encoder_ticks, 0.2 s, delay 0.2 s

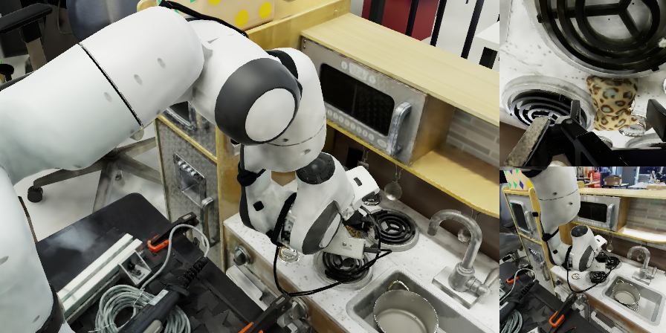R joints -5 68 1 -99 -19 200 -15, 691 14 95, 50 8 -86, -44 88 -17, 65. Camera -3 -491 958, 48 61 -63, 79 -62 0
1993,2825,2060,917,1835,4319,1880,65

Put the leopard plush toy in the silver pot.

1974,2831,2078,926,1833,4320,1869,27
